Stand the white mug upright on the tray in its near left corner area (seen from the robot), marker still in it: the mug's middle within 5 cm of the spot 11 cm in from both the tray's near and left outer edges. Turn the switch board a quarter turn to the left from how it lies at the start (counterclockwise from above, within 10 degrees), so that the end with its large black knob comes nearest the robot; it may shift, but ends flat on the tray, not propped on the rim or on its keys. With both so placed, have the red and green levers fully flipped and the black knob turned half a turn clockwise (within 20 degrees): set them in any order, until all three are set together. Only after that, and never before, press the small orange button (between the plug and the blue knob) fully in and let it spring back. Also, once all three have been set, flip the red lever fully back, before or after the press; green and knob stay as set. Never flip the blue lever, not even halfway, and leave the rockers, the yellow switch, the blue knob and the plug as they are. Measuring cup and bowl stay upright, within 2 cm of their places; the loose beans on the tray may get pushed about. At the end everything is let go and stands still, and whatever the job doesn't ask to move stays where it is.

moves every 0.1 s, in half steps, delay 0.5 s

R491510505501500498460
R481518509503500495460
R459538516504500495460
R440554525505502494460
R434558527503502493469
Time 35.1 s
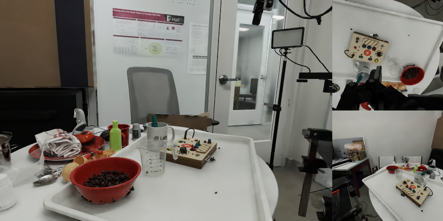C510 R564463396480597487488484402083e665376325

R429564529503502493478
R425562533503504493488
R419562537503504495500
R418562539501504494500
R415564540501504494500
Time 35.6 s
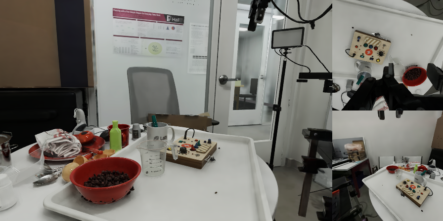C510 R560467397482598489488486402046e660374328

R416566542503502495500
R415568544503502495500
R417568545503500495500
R416568547503500495500
R416568547504498495500
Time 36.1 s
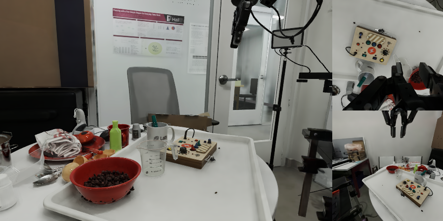C510 R548479401485598491487489402028e644371335

R414568546504498495500
R414568546504498495500
R413568543504498495500
R412568542504498495500
R412570542504498495500
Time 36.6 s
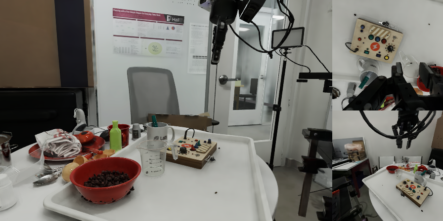C510 R535492406488599492485490402028e623371342

R412570542504498495500
R411570544
R411570544504498497500
R411572544504498497500
R413572545
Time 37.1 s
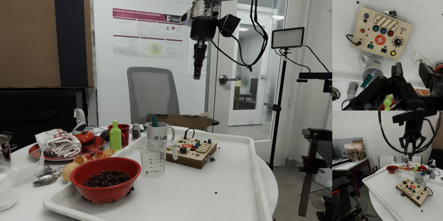C510 R523504411492600494484493401028e604377347

R413570545504500497500
R434552537
R437546535
R444538529500504500500
R446534526500504500500
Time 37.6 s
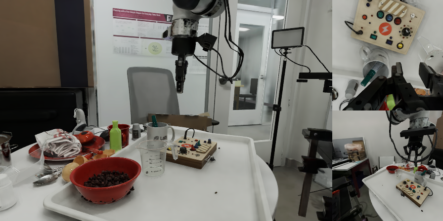C510 R510516416496600496485496401028e587387351

R452530522
R458526518
R464522516496504498500
R473514511496504498500
R475510510496504498500
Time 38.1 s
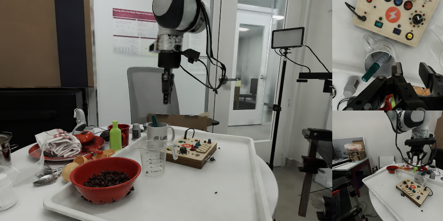C510 R500526421497600499487499401028e577398354

R478508510496504498500
R479510508497504496500
R478512510497504496500
R480512510497504496500
R483508508
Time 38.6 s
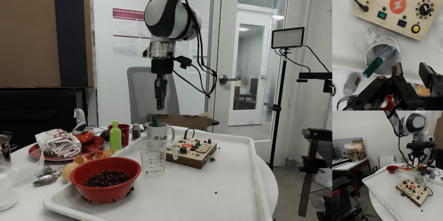C510 R495530424498600501487500401028e572404356

R488504507
R492500507
R493498506
R496496505
R496496505
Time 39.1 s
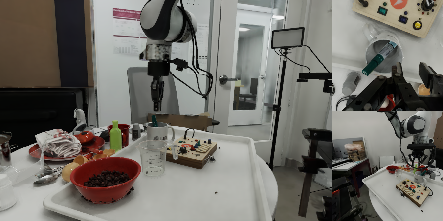C510 R492532424499600501487501401028e570407356

R496498505
R496500503
hold
hold
hold
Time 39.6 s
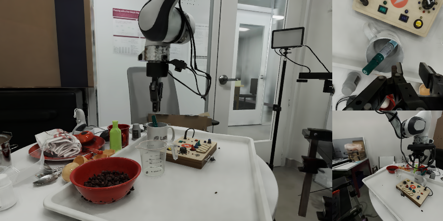C510 R491533425500600500486500401028e569408357

hold
hold
hold
hold
R499508502
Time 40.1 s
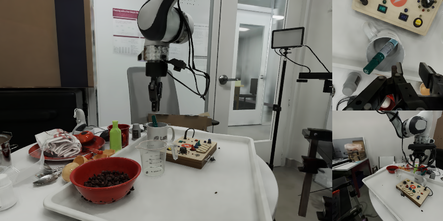C510 R491533425500600499485499401028e569409358

R496518503
R492544507
R486564511
R486578511
R485578513
R483566512
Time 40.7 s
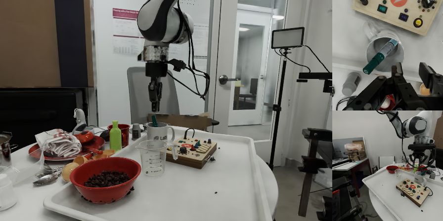C510 R491533425500600499485499401028e569409358

R484552510505502504500
R485540508504502506500
R486532507504502506500
R487526505502502505500
R487524505501502507500
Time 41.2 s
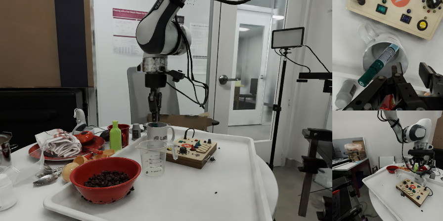C510 R491543425503600498485499401028e566415360

R489520506501502507500
R491520505501502507500
R495518502501502507500
R493516501501500507500
R493512501501500507500
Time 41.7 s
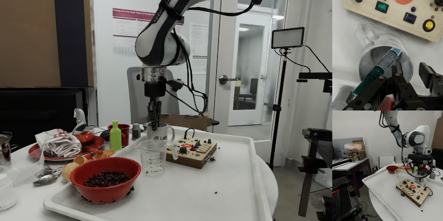C510 R491550426503600499485500401028e564420361

R493508501501500507500
R493504501502500505472
R493504501502500505472
R493504501502500505476
R495504502502500505485
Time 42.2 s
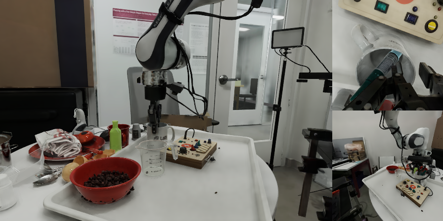C510 R491553426503600499485500401028e564422362

R497504501500500504495
hold
hold
R503504499
R503504499
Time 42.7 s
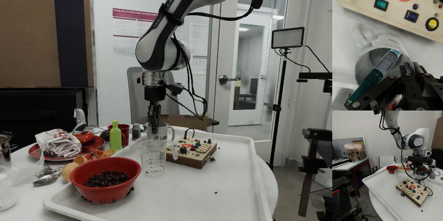C510 R490554426502600500485500401006e564422362

R504504497
R504504497
R504504497
R504504497
R504504497
R504504497
R504504497
R504504497
R504504497
R504504497
R504492497
R504482497
R504450497
R504420497
R505382498
R509350495
R517340492
R523342489499496493496
R528374487499496493496
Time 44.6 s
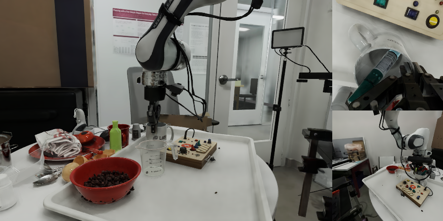C510 R489553426500600500484500401005e564421362

R531404486500498491496
R530438488500498491496
R531462490500500491496
R528472493502500492496
R525474494502500492496
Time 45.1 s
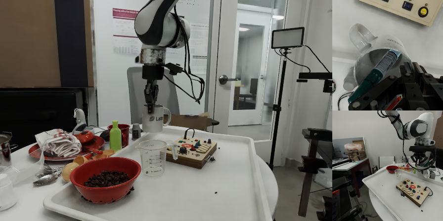C510 R486533428496600500484499401005e568412360

R522472495502500492496
R519468498502500492496
R517470497501500494496
R513476495
R509486495
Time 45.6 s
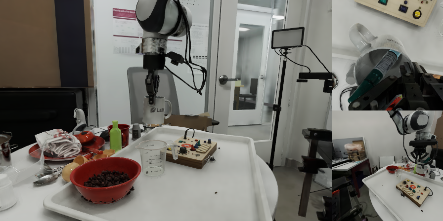C510 R487527426497600499484499401005e571407358

R506498496
R503506499
R499508502
R496506503
R494504504
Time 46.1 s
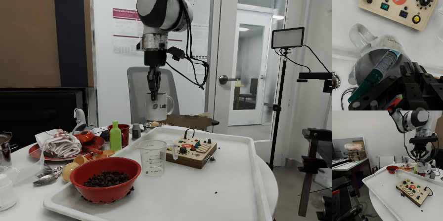C510 R490523426500600500485500401005e572405357

R494504504
R494504504
R494504504
R494504504
R494504504
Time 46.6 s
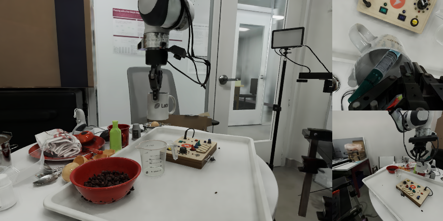C510 R491523425501600499485499401005e572404357

R494504504
R494504504
R493502506
R494502504
R494500504
R496500503
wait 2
R506500487500496500496
R510500474500494500496
R521500446500490500496
R531500420500488500496
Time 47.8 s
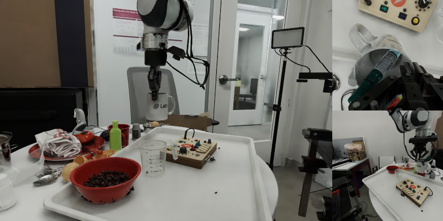C510 R490523426500600500485500401005e572405357

R540494406498488499496
R549488395497488501496
R555482391497488501496
R562480388497490501496
R554480413497492501496
R555480411497494501496
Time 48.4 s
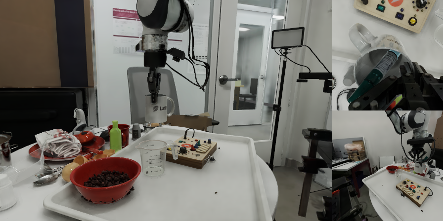C510 R490525421501600501488501401005e572403355

R554482408497494501496
R556484398497492501496
R548484416497494501496
R550484413497494501496
R553482410499492502496
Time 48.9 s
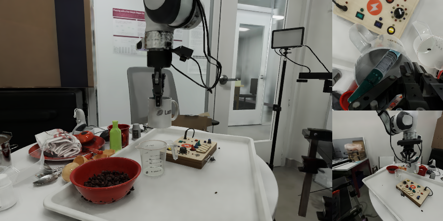C510 R495525406501600501494501400005e576396348

R556484400499492502496
R550484417499494502496
R552484414497494501496
R552484412497492501496
R557484403497492501496
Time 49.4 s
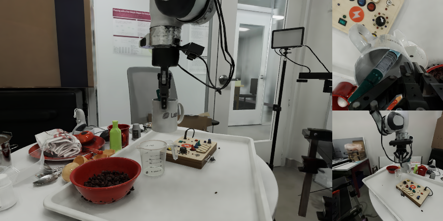C510 R499525393501600501498501400005e580390343

R548484421497494501496
R550484417497494501496
R552484414499492502496
R556484405499492502496
R548486421499494502496
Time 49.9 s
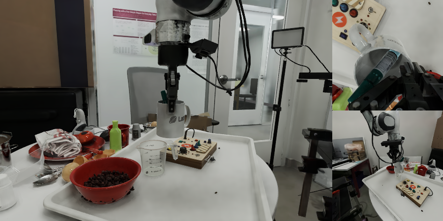C510 R504525379501600501502501400005e585385339

R550484417497494501496
R552484416497492501496
R557484407497492501496
R548486425496494503496
R551490420496494503496
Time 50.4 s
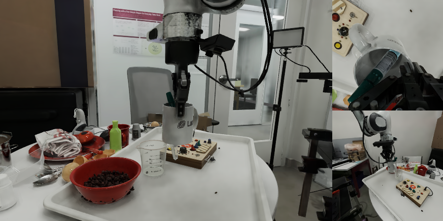C510 R509525365501600501506501400005e590382335

R552494418499492502496
R555498411499492502496
R555514406499492502496
R556528409497492501496
R552534423497492501496
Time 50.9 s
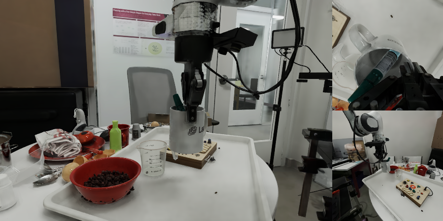C510 R514525352501600501510501400005e595379332

R547552438
R538570452
R532572464
R525580474
R520578485
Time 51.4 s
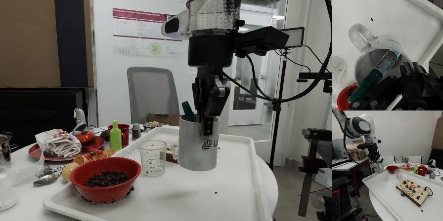C510 R519528337500600501515501401005e596378329

R516570490
R511556496
R507546499
R506536501
R506530501
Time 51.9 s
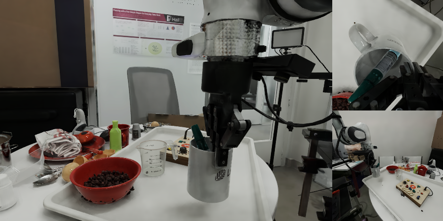C510 R523539329500600501516501401005e590382325

R508526502
R508520502
R508518502
R509518500
R511518501
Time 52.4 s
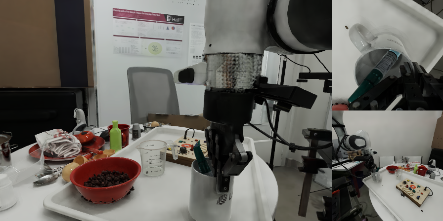C510 R524549328500600501515501401005e582388324

R511518501
R511512501
R511508501
R511508501498496499524
R513508501498496499524
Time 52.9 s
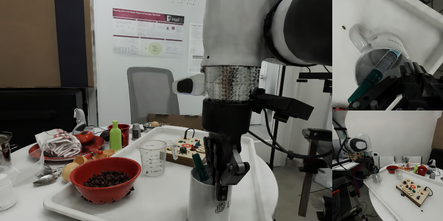C510 R524553328500600501515501401005e578390324

R513508501498496499521
R515508501499498497512
R513506501
R511502501
R507500499
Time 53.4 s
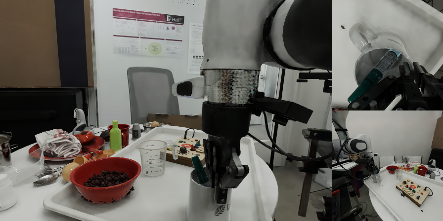C510 R523554328499600501515501401012e577391325

R505498498
R504496500
R504496500
R502496501
R502496501
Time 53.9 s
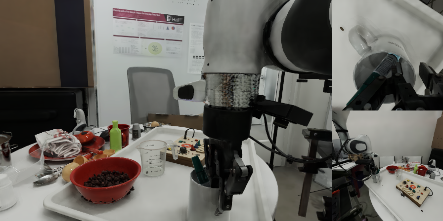C510 R524555328500600500516500401029e577392325

R500496500
R500496500
R500496500
R500496500
R500496500
R500496500
R500496500
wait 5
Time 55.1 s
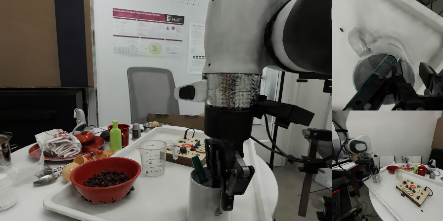C510 R525555328500600500516500401029e577392325

R500486500
R500472500
R502434501
R504400500
R506378505
R507366512
R507396541499498497500
R506432567499496497500
